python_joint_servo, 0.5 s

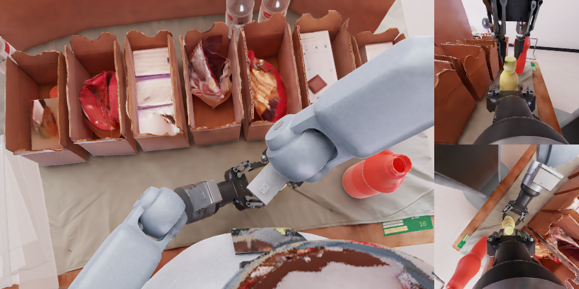R joints -145 -73 68 120 31 -42 -21, 242 -86 189, 3 -3 -100, 71 71 0, 35. L joints 78 -68 2 -92 11 2 34, 240 -83 92, 26 -80 -54, -95 -31 0, 62. Camera 111 47 1170, 19 -1 -98, -4 -100 0
right.servo_j([-2.531, -1.277, 1.185, 2.091, 0.535, -0.733, -0.366])
right.gripper.move(0.035)
left.servo_j([1.360, -1.192, 0.027, -1.611, 0.195, 0.033, 0.589])
left.gripper.move(0.062)

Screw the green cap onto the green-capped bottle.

right.servo_j([-2.475, -1.350, 1.125, 2.083, 1.120, -0.729, 0.019])
right.gripper.move(0.020)
left.gripper.move(0.045)
